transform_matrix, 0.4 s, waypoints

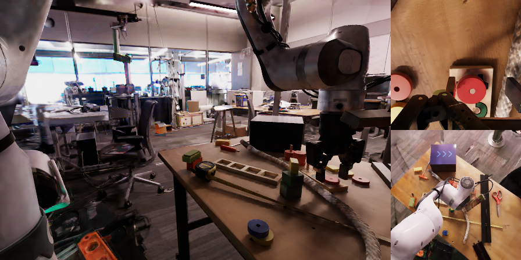R 618 -178 32, -1 -2 -100, -86 51 0, 57. Camera 69 -308 265, 62 75 -22, 77 -64 -3
matrix: -0.511 -0.859 -0.013 0.618 -0.859 0.511 -0.024 -0.178 0.027 -0.001 -1.000 0.032; gripper: 0.057

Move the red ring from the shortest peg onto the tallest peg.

matrix: -0.514 -0.857 0.013 0.627 -0.858 0.514 -0.002 -0.176 -0.005 -0.012 -1.000 0.028; gripper: 0.056
